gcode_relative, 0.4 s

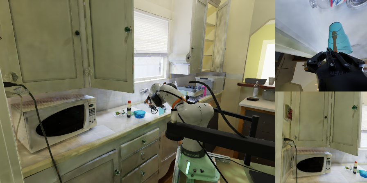R 312 -776 -7, -51 -51 -69, 71 -71 -1, 8. Camera 8 795 549, 37 -90 -21, -93 -38 0

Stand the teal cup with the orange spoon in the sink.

G91 G1 X-0.1 Y-1.4 Z-13.6 A-0.8 B0.7 C-0.5 S0.4
